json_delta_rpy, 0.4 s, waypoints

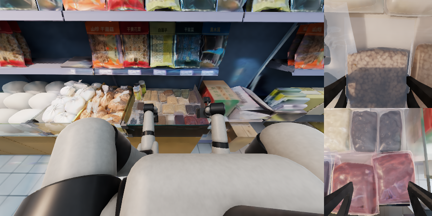R 511 -242 122, 58 -1 -82, -1 -100 0, 75. L 524 148 14, 31 2 -95, 6 -100 0, 70. Base. Camera 65 61 644, 70 0 -72, 0 -100 0

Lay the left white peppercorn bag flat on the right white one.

{"right": {"position": {"x": 0.0, "y": 0.2, "z": -0.3}, "rotation": {"roll": -0.1, "pitch": 0.1, "yaw": 0.0}, "grip": 0.83}, "left": {"position": {"x": 5.3, "y": 4.4, "z": 46.3}, "rotation": {"roll": 0.3, "pitch": -3.2, "yaw": 0.3}, "grip": 0.75}}
